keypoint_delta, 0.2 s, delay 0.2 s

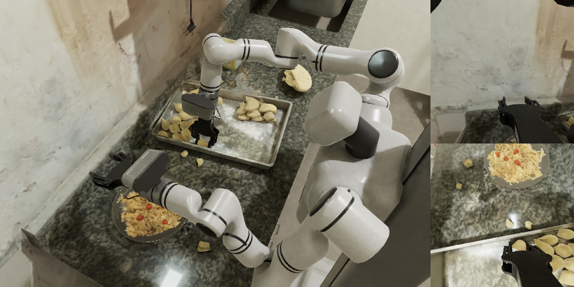R -36 874 741, -10 98 -18, -88 0 47, 40. L -266 692 512, -81 25 53, 54 -1 84, 62. Camera 895, 0 76 65, 100 0 0

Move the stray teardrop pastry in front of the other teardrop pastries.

R504477511496500502504500498
